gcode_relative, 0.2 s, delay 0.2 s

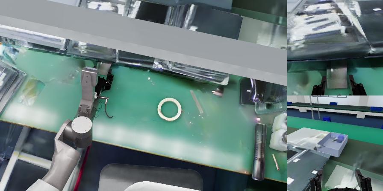R 471 -339 290, 94 26 -22, 26 -96 0, 70. L 489 210 17, 90 -11 -42, -13 -99 -1, 47. Camera 101 33 1089, 28 2 -96, 8 -100 0

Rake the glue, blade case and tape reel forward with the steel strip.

T2 G91 G1 X-25.2 Y4.2 Z-0.1 A0.0 B0.0 C0.0 S3.3
